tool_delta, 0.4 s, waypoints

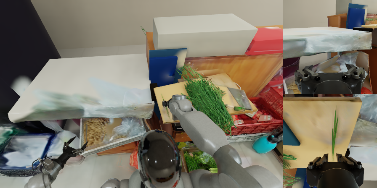R 146 721 612, -8 70 71, -99 1 -13, 24. L -420 832 400, 35 25 90, 93 -1 -36, 97. Camera 1527, -2 72 69, 100 3 0

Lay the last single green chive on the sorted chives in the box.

R506503515498500500501
